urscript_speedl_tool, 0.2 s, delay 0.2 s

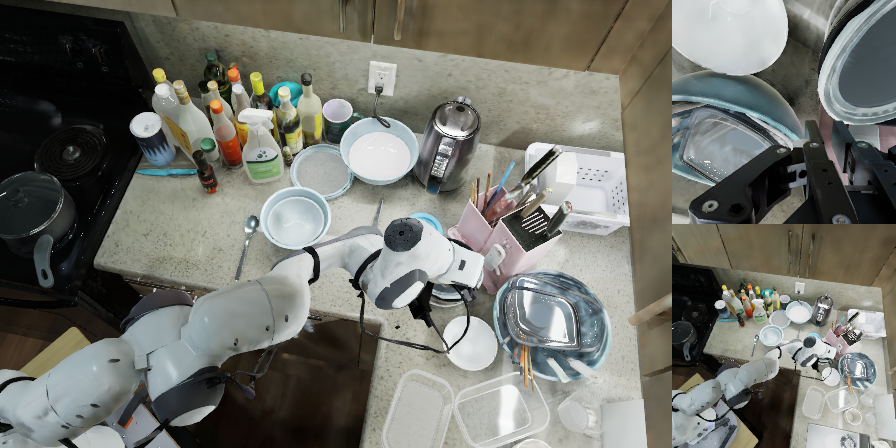R 293 1065 400, 53 85 3, -29 14 95, 16. Camera 1223, -1 89 46, 100 1 0

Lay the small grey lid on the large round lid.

speedl(in_tool([0.002, 0.000, 0.003, 0.00, 0.00, 0.00]), a=5)
rq_move(209)
